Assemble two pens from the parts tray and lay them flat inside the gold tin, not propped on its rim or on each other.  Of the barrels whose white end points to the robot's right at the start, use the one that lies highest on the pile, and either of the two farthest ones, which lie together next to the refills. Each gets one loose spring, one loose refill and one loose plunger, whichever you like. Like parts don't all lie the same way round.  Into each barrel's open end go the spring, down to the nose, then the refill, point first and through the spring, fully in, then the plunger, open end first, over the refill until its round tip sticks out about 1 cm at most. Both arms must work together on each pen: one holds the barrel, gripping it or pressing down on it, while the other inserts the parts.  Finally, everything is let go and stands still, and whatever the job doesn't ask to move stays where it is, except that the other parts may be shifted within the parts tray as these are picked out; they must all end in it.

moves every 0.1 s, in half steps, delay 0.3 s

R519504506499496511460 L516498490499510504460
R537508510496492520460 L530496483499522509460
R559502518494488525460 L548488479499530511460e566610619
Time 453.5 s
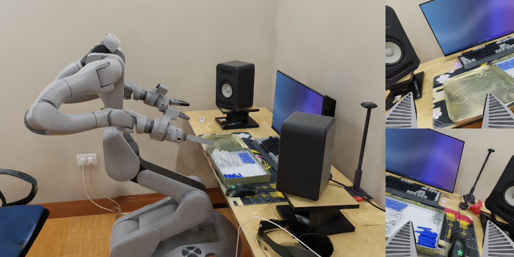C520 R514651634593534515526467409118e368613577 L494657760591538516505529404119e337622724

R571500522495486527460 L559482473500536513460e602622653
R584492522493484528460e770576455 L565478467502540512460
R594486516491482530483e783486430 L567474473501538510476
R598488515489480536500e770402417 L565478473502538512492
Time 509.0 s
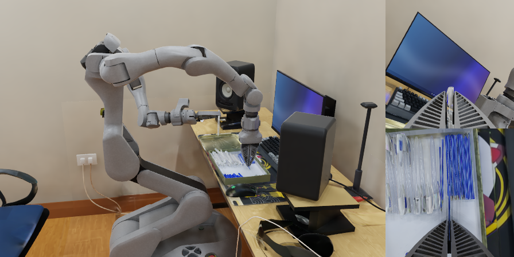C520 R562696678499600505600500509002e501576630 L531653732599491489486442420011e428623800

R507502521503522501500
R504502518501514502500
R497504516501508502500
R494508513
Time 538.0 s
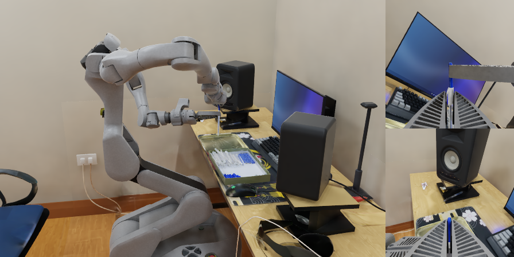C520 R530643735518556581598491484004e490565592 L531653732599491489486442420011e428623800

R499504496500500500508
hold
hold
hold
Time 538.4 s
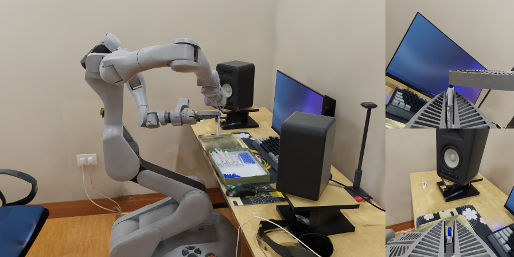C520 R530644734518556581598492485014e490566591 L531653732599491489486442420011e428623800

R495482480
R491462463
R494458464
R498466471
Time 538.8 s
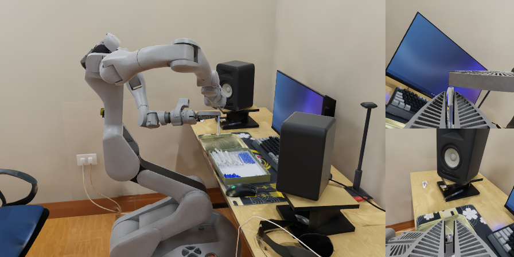C520 R529644733517556581598492484014e489566589 L531653732599491489486442420011e428623800

R499484484
R500494494
hold
hold
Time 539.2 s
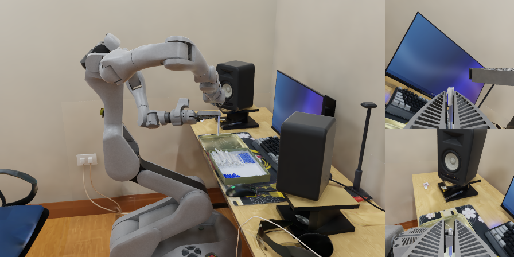C520 R529637727518556581598492484014e485564584 L531653732599491489486442420011e428623800

hold
hold
hold
hold
R512514475492504503510 L511502483508506504490
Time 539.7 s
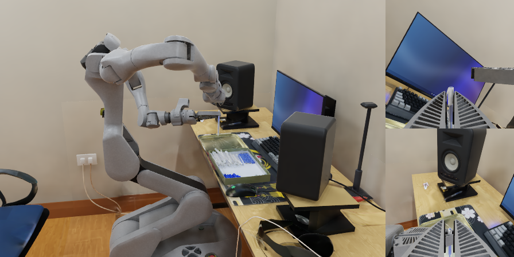C520 R528637727518556581598492484014e484563583 L531653732599491489486442420011e428622801

R525528451486508507510 L522504467515512507490
R522518465491508505506 L517502475513510506490
R522518465491508503500 L517502471515512507490
R527528450486510507500 L524510458520518510490
R529524454486510507500 L523504462518516509490
R527524455485508505500 L522504465518516511490
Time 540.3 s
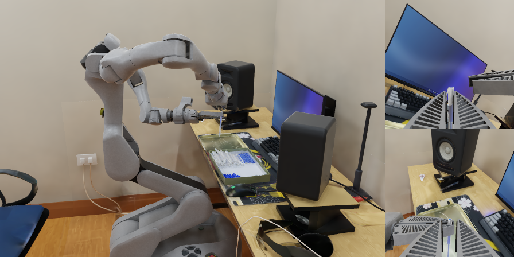C520 R532643719519563575598493481023e483561583 L535653727598497481482448416011e429617803

R527530448485510505500 L524508458523518511490
R525524455487508506500 L522504465520516508490
R525524455486508507500 L521504468520516508490
R529530448483510506500 L520510466523518511490
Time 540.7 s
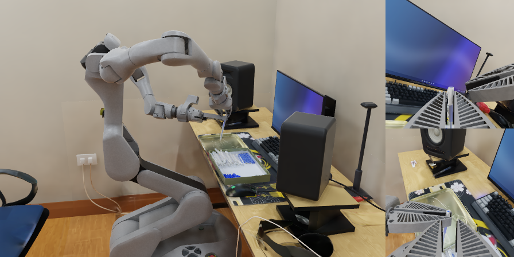C520 R538649709521572566597494475023e483559583 L540654718595508470475458412011e431609806

R523528456487510505500 L518508473518516509490
R523526456487508506500 L517508475518516509490
R529530448484510508500 L514516474523518511490
R523526456486510507500 L513510476520516508490
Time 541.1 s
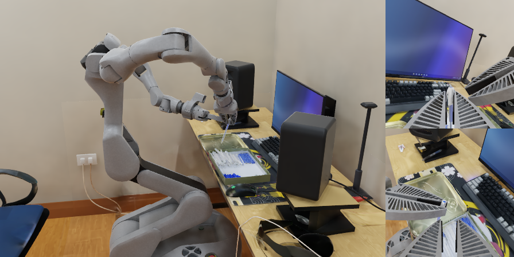C520 R543654700522579557595495470023e484557585 L544655712590518461468468411011e432601808

R521526457486508507500 L510514480520516508490
R525532449484510508500 L507520478521518512490
R521530457487508505500 L509516484518516511490
R518532456487508506500 L509518489520516508490
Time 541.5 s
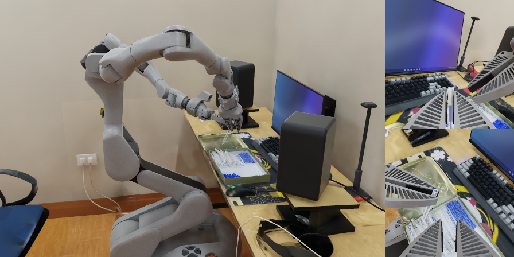C520 R548659690522586547594495465023e485555588 L547658707584530454459478411011e435595808

R522536448484510508500 L505526490523518511490e516486497
R519532457486508507500 L503522490518516511490e515490495
R517532458486508507500 L495534493519516512490
R523536450484510508500 L497532497522518514490
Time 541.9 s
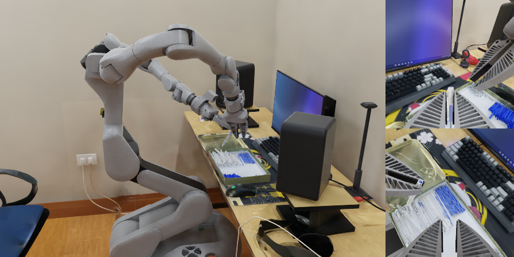C520 R554665679521591536591494460023e487555592 L550660704576542450450488414011e438590808

R517532458486508507500 L503518497518514509490
R517534458487508506500 L503520501518516509490
R519538451486510509500 L498526505521518512490
R517532456486510507500 L501520508520514510490
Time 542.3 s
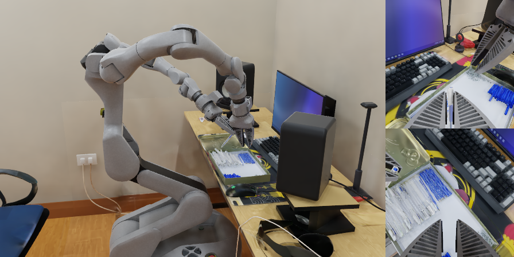C520 R560671670520595525589493456023e491555597 L550666702566554449442494419011e442587807

R518536460484510508500 L499520509520516510490
R518546456480512509500 L496526514524520513490
R510540469486508507500 L499520515518516509490
R501550485495502504500 L498520518518516509490
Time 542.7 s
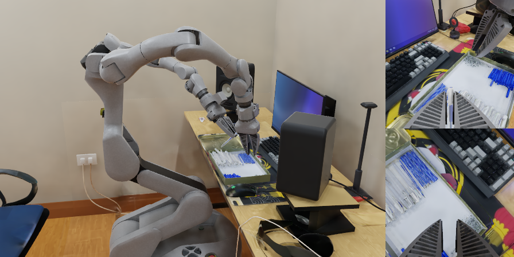C520 R565677660517598513586492450023e494558603 L549671703556566450433500426011e448584804

R504566486 L494530525524518513490
R505558490 L499520522518514511490
R501546497 L498518526520516510490e530488477
R501540502 L494528538525522512490e540484469
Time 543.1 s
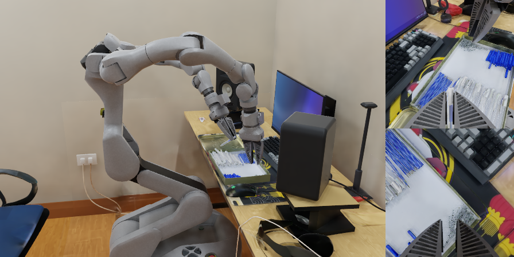C520 R567686654514599506585491448023e497563608 L549676706544577454424505435011e455580800

R501526502 L494528544529524516490
R501512504 L500522549529522516490
R504504505 L506514553528522514490
R504504505 L505514558530522513490
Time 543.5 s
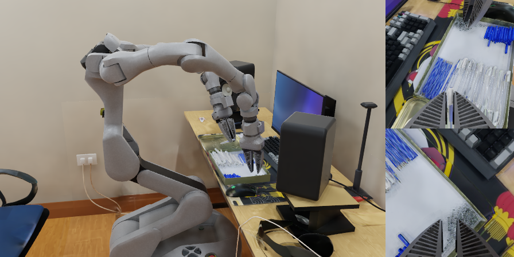C520 R567693653514599506585492448023e498568608 L548682713530587462415507448011e462576794

R504502505 L506510561530524513490
R504502505 L508508559528524514490
R503502503 L509510552525524512490e539488440
L508514542525522512490e534498440
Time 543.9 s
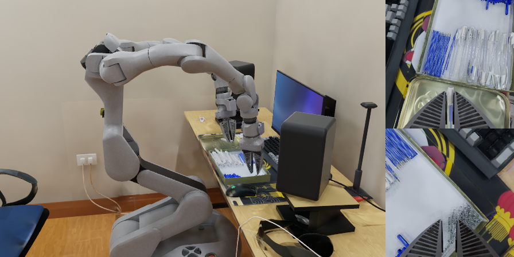C520 R567694654514599506585491448023e498569608 L547687725515596478407507465011e471570784

L502514523516512509490
L502518506505504502490
L500526506
L498532507
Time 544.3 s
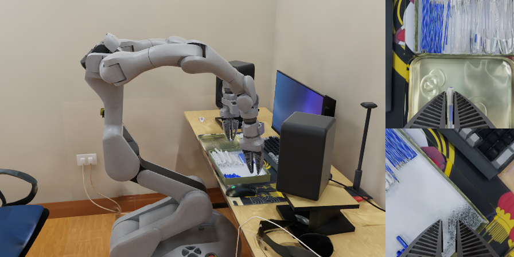C520 R567694654514599506585491448023e498569609 L548690733505600492402503479011e477568774

L499528509
L498522507
L500518506
L499512504
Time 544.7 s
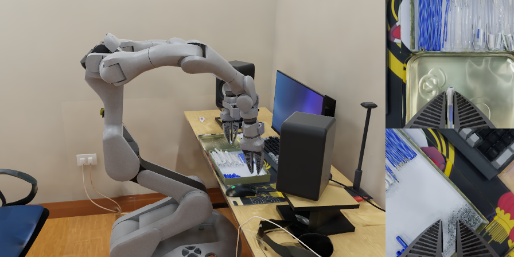C520 R567694654514599506585491448023e498569609 L549695734505600492402503479011e478570772

L499510503
L499512503
L499514503
L499514504
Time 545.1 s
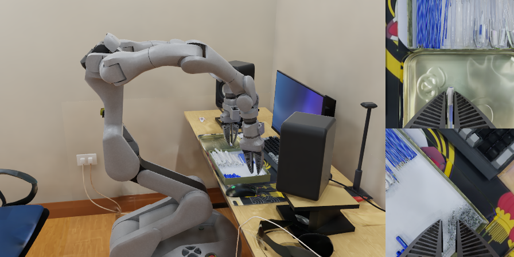C520 R567694654514599506585491448023e498569609 L549697734505600492402503479011e479572772

L499512504
L501508502
L501504502
L501504502
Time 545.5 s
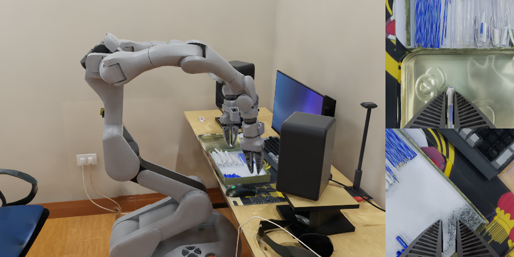C520 R567694654514599506585491448023e498569609 L548699734505600492402503479011e479573772

L499504504
L499504504
hold
hold
hold
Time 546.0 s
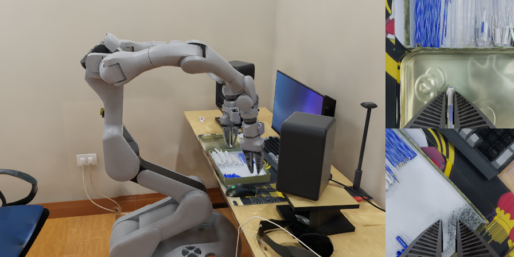C520 R567694654514599506585491448023e498569609 L549699734505600492402503479011e479573772

hold
R500504500500502500477 L500500500500500500514
R500506500500502500477 L500500500500500500512
R499510503501502502494 L500498500500500500510
R498512505 L500496500
R494512506 L499464498
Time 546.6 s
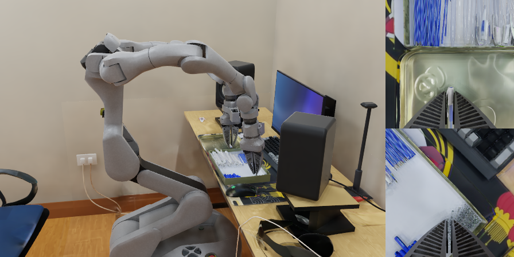C520 R568695653515599506585490448000e498570609 L549699734505600493402503479020e479573772

R495512504 L501432497
R496510501 L509430459496500499480
R497508503 L516442416491500499480
R496508501 L514468387491502499500
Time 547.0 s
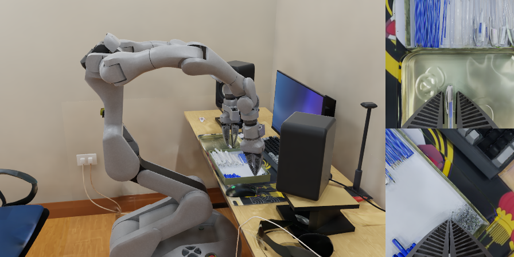C520 R568697653514599506585491447000e499571609 L548694734505600493402503480021e479571771

R496508501 L515486378491502499500
R496508501 L511512390492502501500
R494508502 L508530408494502500500
R494508502 L501538449
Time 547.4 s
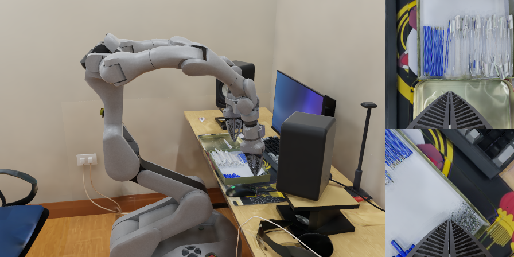C520 R568697654514599506584491447000e499572609 L553685715507599486402504481000e481569765

R494508500 L495538479
R493508505 L495522493
R493508509 L497508497
R491508516
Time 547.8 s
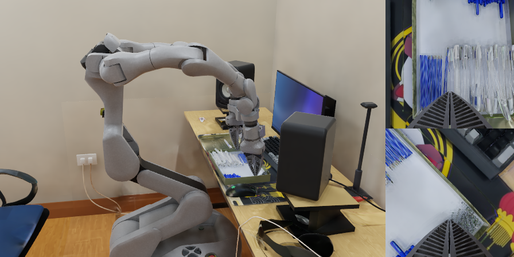C520 R568697654514599506584491447000e499572610 L554692704507598484402504481000e484573758

R490508520
R490508525
R488508525
R486506522
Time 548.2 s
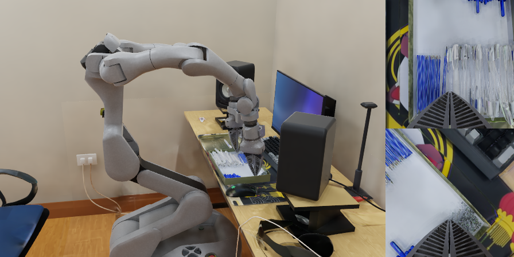C520 R568697655515599505585490448000e499572611 L554693703507598484402504481000e484574757

R487504517
R489486510499502504524
R491468505500502506524
R501470502498500513517
